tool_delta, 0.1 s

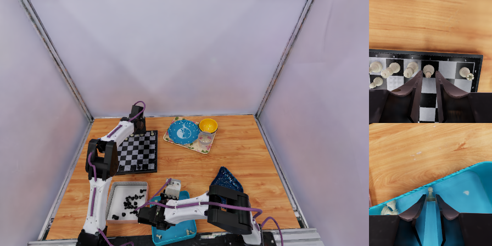R -56 860 280, 9 64 76, 98 8 -18, 15. L -254 836 680, -9 78 62, 99 1 13, 21. Camera 886, 1 74 67, 100 -1 0

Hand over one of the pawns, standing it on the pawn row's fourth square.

R521505463499504495494 L517499464501496500509
